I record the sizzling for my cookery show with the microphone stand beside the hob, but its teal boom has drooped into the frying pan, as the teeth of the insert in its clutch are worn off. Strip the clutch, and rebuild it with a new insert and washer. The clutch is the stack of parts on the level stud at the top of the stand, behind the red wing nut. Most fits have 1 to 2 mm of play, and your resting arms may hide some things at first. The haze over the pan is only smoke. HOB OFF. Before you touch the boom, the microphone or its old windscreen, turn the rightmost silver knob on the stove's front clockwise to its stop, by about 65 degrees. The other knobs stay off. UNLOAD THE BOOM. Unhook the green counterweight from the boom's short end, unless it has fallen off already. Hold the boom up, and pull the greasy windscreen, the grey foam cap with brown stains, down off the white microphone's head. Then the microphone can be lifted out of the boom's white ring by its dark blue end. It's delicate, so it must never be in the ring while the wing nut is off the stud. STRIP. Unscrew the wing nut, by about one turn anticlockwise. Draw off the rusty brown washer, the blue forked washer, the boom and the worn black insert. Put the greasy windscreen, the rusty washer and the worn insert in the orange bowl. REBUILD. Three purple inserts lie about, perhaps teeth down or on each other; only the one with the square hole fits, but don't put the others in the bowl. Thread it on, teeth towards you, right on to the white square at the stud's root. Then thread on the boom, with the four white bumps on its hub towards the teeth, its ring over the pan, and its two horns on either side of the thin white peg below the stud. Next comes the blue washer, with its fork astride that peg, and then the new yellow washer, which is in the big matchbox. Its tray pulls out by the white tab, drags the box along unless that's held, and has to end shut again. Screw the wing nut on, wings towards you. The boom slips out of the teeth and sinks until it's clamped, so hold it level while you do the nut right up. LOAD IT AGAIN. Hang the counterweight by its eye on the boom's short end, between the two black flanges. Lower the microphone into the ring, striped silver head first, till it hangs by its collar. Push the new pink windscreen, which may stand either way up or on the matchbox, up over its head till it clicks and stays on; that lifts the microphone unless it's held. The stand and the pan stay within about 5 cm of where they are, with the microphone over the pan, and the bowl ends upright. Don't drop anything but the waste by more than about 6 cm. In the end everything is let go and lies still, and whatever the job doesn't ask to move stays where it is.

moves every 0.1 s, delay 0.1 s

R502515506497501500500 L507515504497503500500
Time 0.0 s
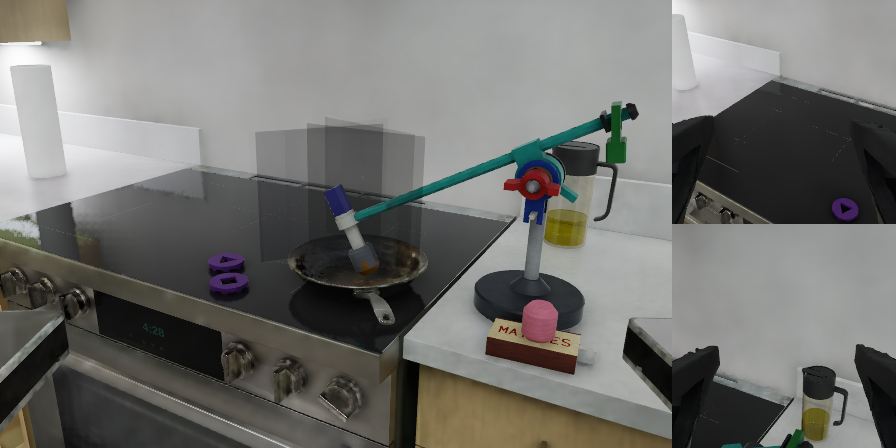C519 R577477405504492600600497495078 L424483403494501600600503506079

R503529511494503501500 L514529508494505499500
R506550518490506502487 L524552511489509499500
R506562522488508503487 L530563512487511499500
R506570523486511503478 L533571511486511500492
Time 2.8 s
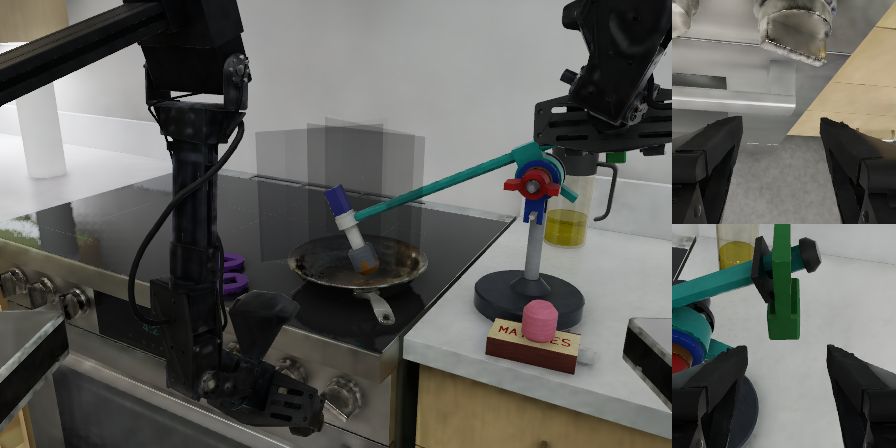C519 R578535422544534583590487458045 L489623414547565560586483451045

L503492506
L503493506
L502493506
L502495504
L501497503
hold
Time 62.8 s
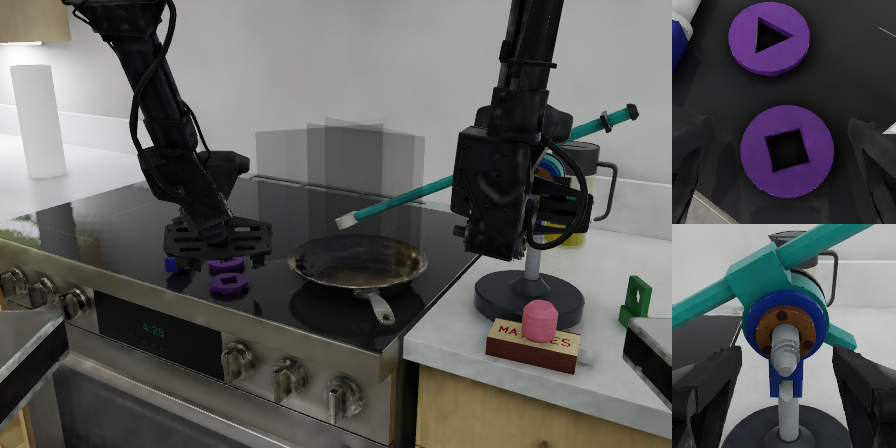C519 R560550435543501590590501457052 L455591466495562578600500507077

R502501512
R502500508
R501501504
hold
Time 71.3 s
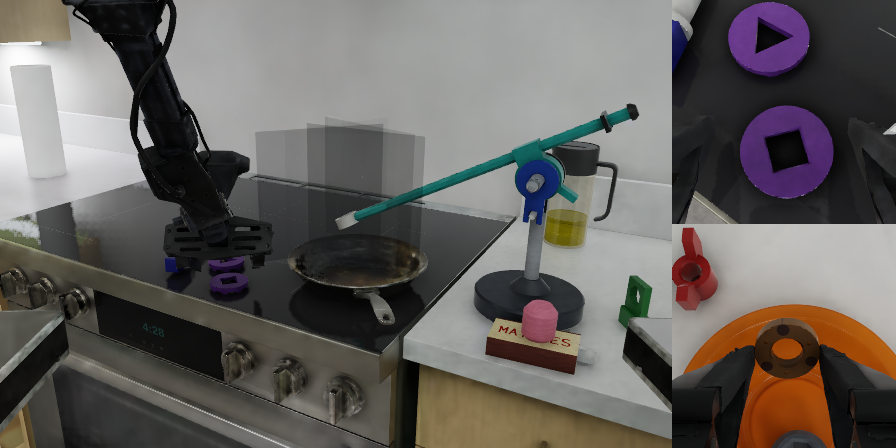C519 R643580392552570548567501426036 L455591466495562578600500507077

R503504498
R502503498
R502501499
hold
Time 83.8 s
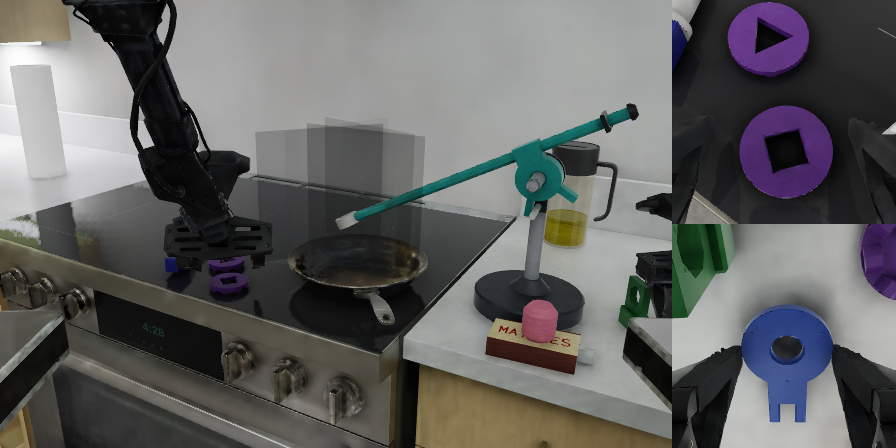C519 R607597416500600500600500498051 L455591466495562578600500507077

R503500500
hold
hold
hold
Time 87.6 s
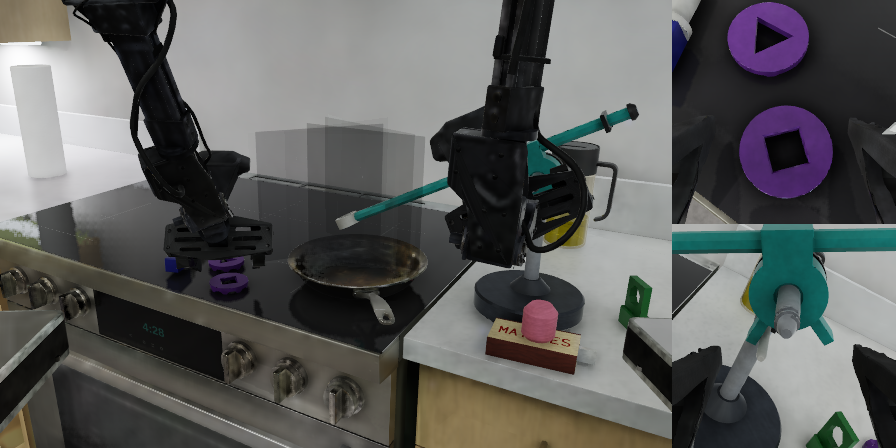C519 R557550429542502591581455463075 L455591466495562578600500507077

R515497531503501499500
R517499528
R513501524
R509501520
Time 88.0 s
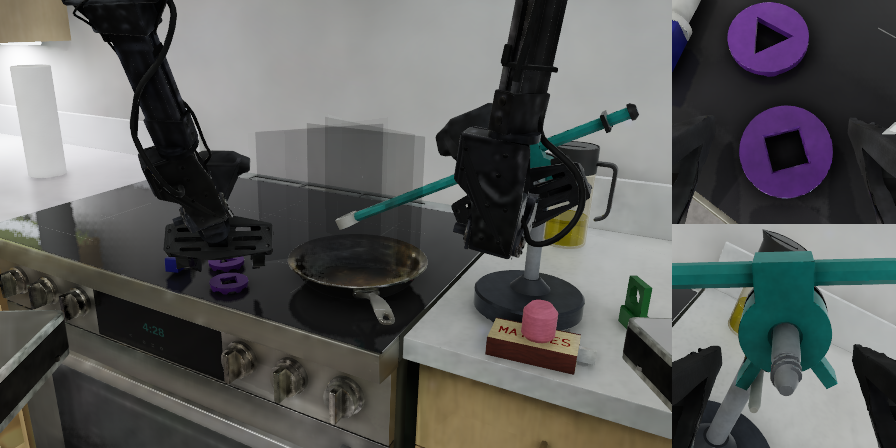C519 R562549439544499590580455461075 L455591466495562578600500507077

R507501519
R504500512
R501501505
hold
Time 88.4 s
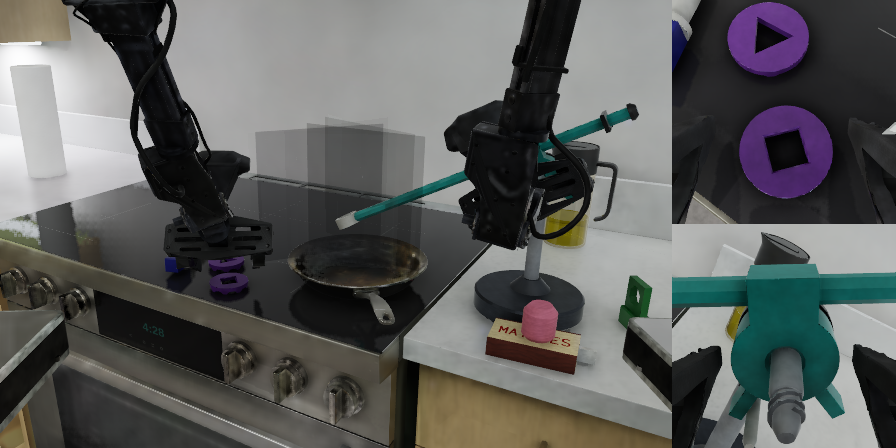C519 R565550444544500590580455461075 L455591466495562578600500507077

R498500500
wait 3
R498500499499499500500
R497499500498500500500
R498499499
R498498499
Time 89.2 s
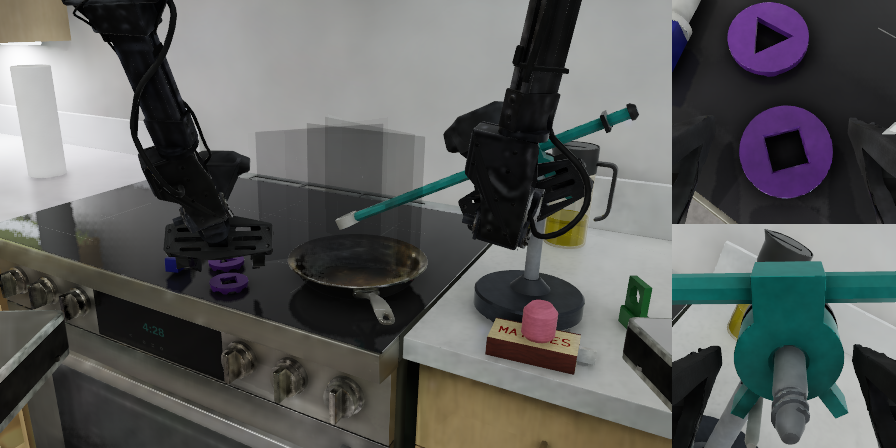C519 R564551444544501590580453462075 L455591466495562578600500507077

R498496500
R496496500
R498496500501499500470
R498497500501499500470
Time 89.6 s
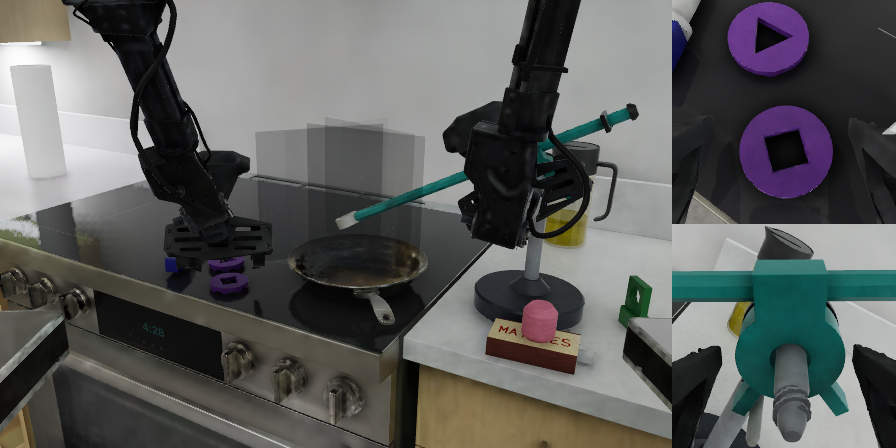C519 R564550444544501590580454462064 L455591466495562578600500507077

R500497500500500500482
R499498500500499500488
R498499500500499500488
R499499500501500500488
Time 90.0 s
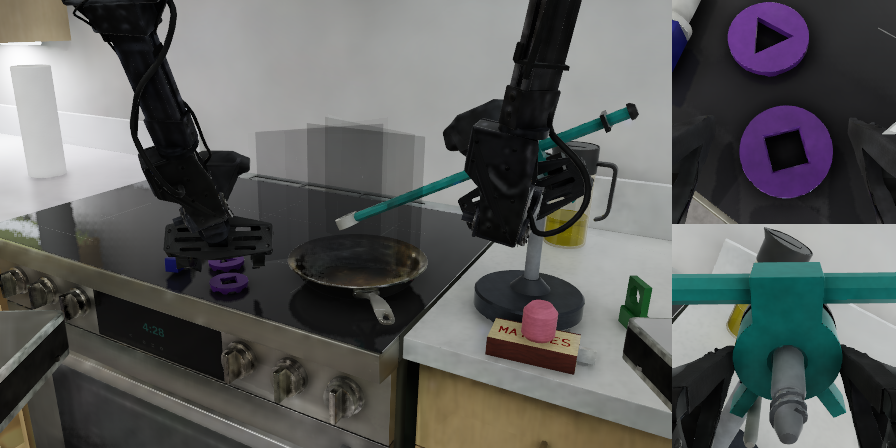C519 R564550444544502590580453462058 L455591466495562578600500507077

R499498501504500507490
R499498500508500513490
R498498500510499516490
R498498499510499516490
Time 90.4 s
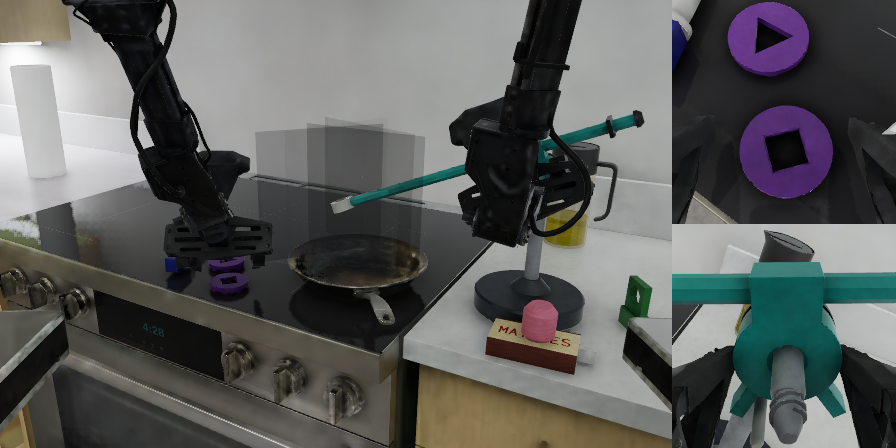C519 R564550443544501590585467459058 L455591466495562578600500507077

R496498497509499516490
R496498495509500515490
R495498493508500514490
R495498492508500513490
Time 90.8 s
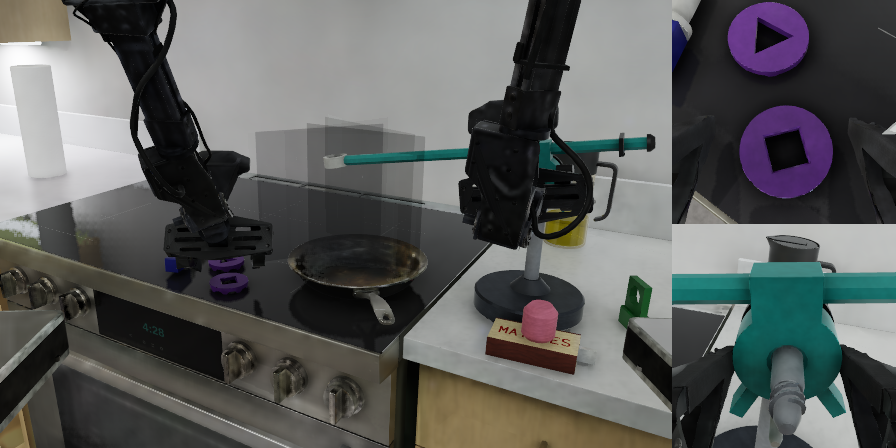C519 R563550442543501590590489457058 L455591466495562578600500507077

R496497494506500509490
R497498495503500505490
R497498493
R496498493
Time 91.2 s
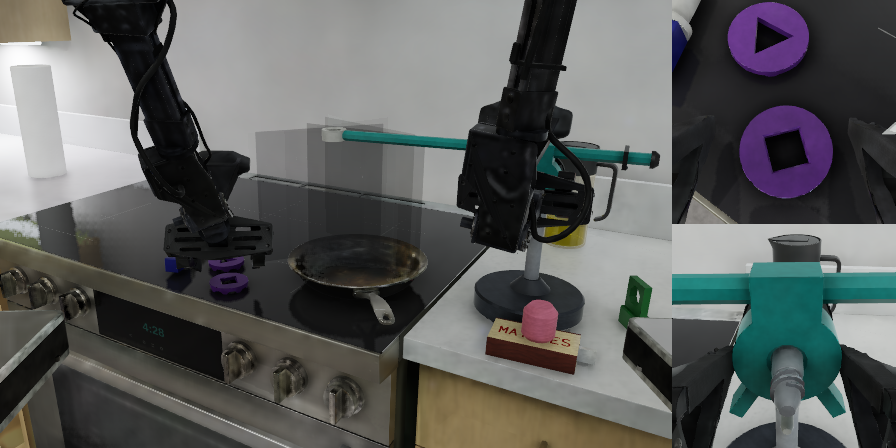C519 R562550440543501590590499457058 L455591466495562578600500507077

R496498493
R496497494
R497498494
R497498493
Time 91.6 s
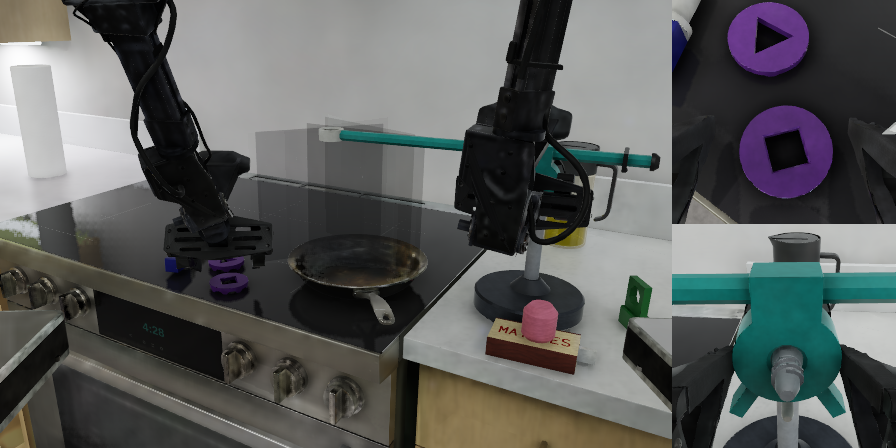C519 R561550438543501590590499457058 L455591466495562578600500507077

R496498493
R496498494
R496497493
R495497493
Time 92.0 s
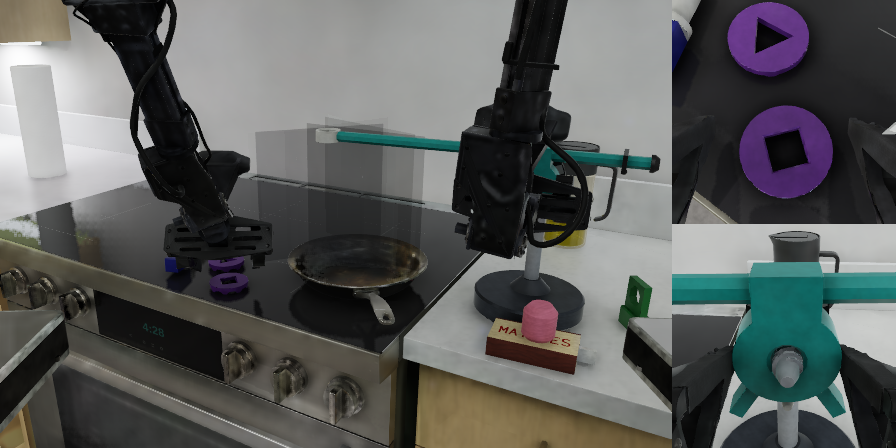C519 R560550436543501590590499457058 L455591466495562578600500507077

R496498493
R497498493
R496498492
R496498493
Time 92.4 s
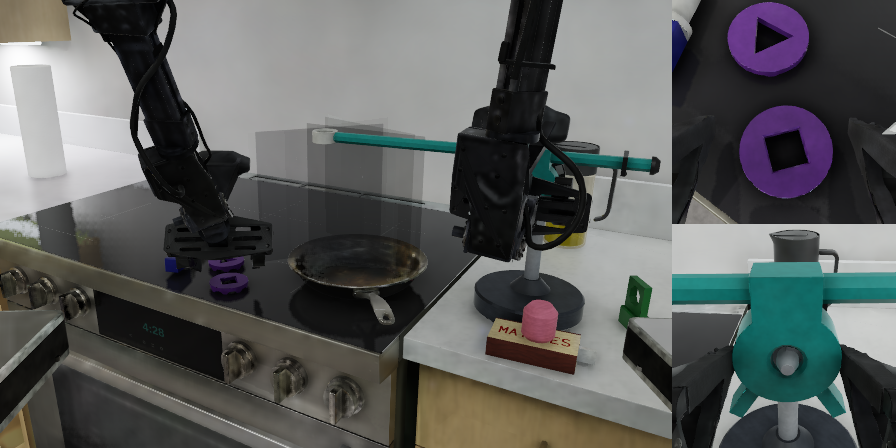C519 R559550433543501590590499457058 L455591466495562578600500507077

R496498493
R497497493
R497498493
R497497493
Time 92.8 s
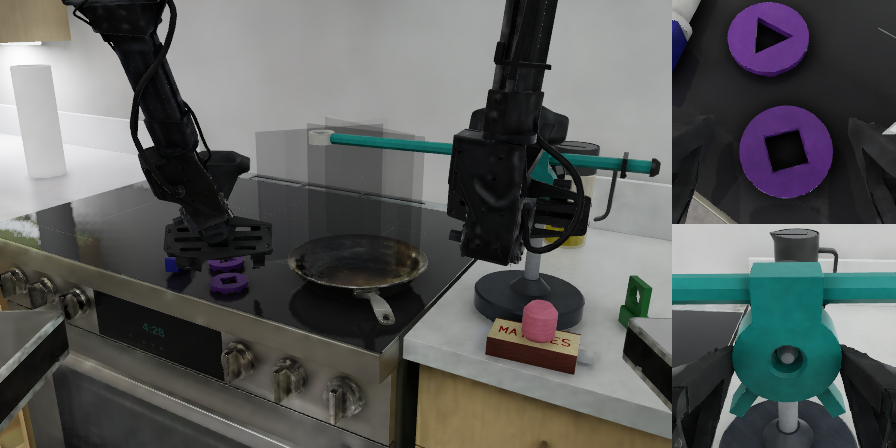C519 R558550431543501590590499457058 L455591466495562578600500507077

R497497492
R497498493
R497497493
R499499492
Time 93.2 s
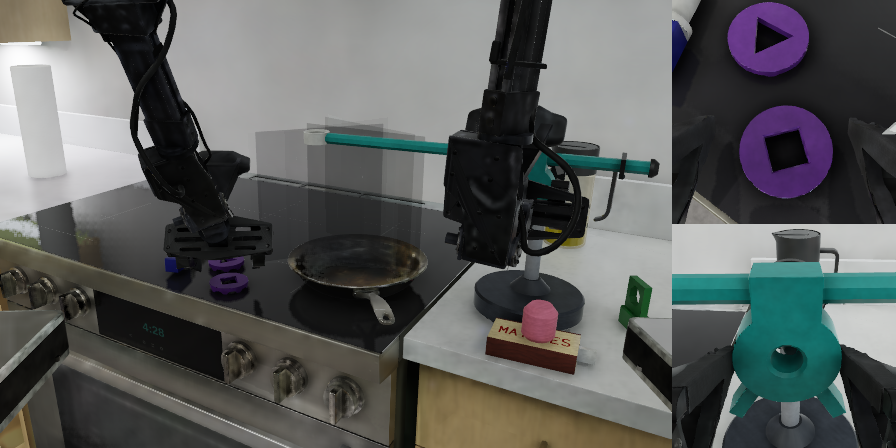C519 R556549429543501590590499457058 L455591466495562578600500507077

R499500492
R501500495
R503501497
R504501498
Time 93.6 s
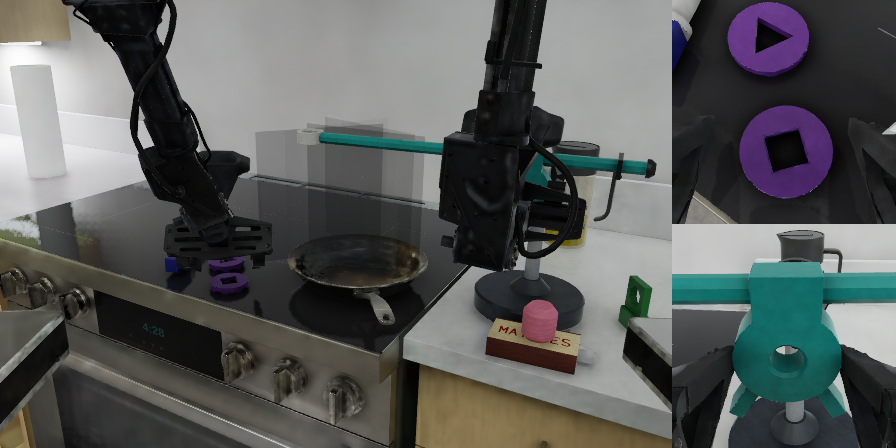C519 R555549428542500591591500458058 L455591466495562578600500507077

R504501498
R504501498
R503501499
R502501499
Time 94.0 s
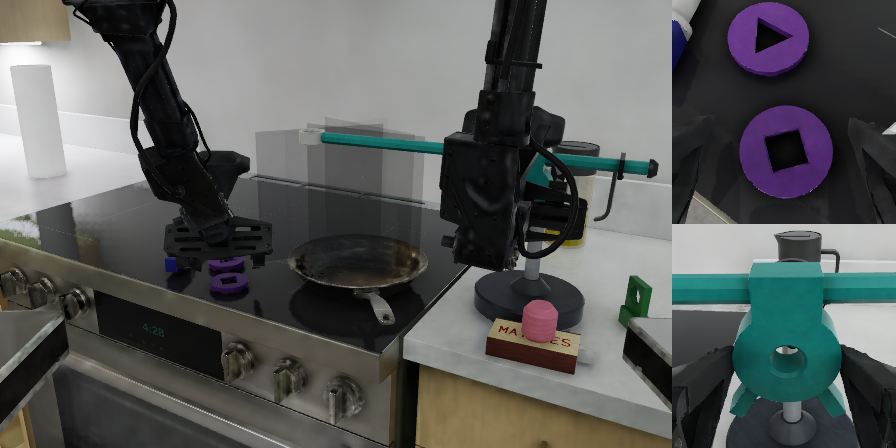C519 R555549427543500591591500457058 L455591466495562578600500507077

hold
R502500500
hold
R502501500
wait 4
R499501493
R495502487
R510498479497500508490
R525494475494500516490
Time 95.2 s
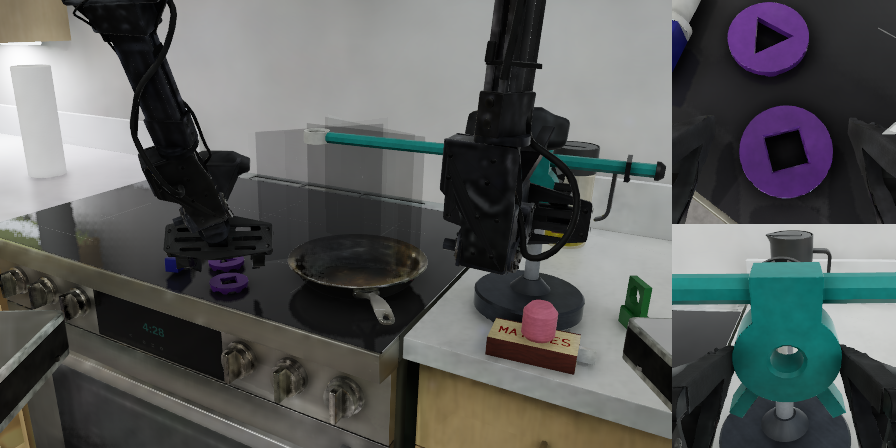C519 R557549423543502590590502457058 L455591466495562578600500507077

R551493483489504527490
R568497493485507534490
R577501510484506532490
R574502524484503528490
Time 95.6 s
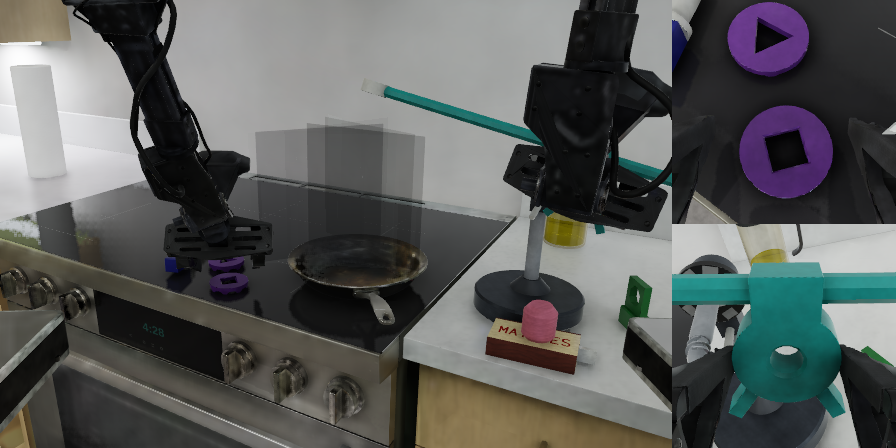C519 R578548421542532585582527449058 L455591466495562578600500507077

R564510537480497522490
R556515547476493518490
R545527553470488516490
R539536554466486515490
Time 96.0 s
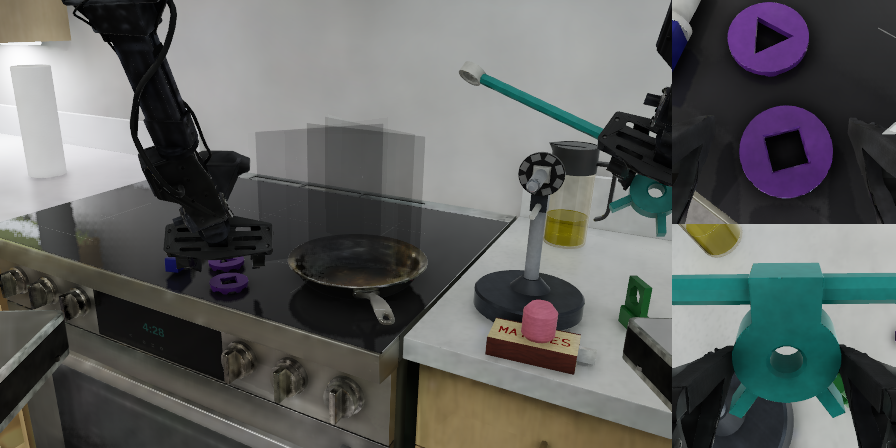C519 R599554435527565571576532443058 L455591466495562578600500507077

R534546549462485512490
R533550544460485511490
R524552533461486508490
R515551524463488507490
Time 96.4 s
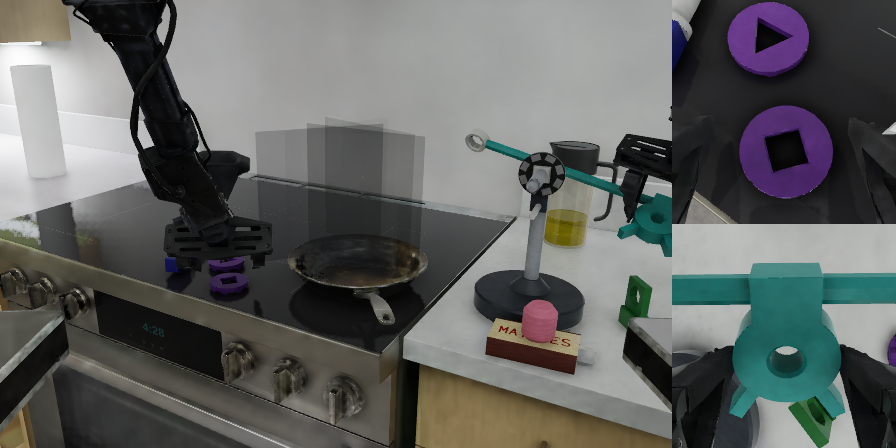C519 R608573450506594534582515445058 L455591466495562578600500507077

R506544513469490505490
R500536505474493503490
R497524505485495501490
R496516507493497500490
